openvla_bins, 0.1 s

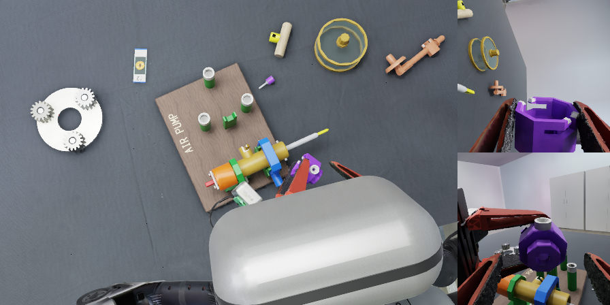R 161 54 840, -80 -60 -8, 57 -79 23, 61. L 120 26 836, 35 -91 20, 18 -15 -97, 43. Camera 1037, 0 -17 -98

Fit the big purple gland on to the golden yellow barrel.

126 126 128 128 128 128 172 128 128 128 128 128 128 0
